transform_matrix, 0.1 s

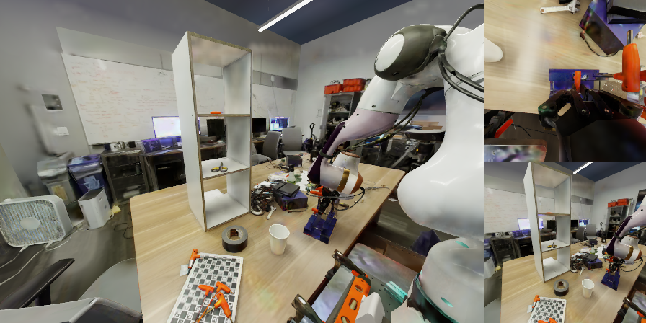R 399 -307 123, 27 -8 -96, 23 -96 15, 12. Camera 74 430 602, 78 -56 -28, -58 -81 -1
matrix: 0.934 0.231 0.271 0.399 0.262 -0.961 -0.083 -0.307 0.241 0.149 -0.959 0.123; gripper: 0.012

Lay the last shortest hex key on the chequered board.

matrix: 0.938 0.232 0.259 0.395 0.260 -0.963 -0.079 -0.302 0.231 0.141 -0.963 0.172; gripper: 0.000
